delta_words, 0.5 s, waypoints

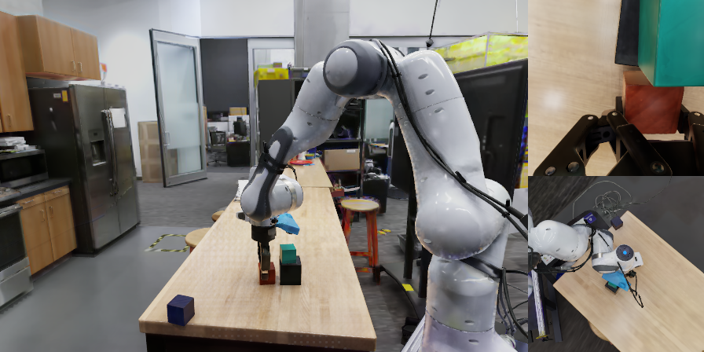R -3 500 928, 1 100 0, 11 -1 -99, 54. Camera 529, 0 20 98, 100 0 0

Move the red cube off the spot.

R left 2 up 7 near 1 tipaway 0 close 42
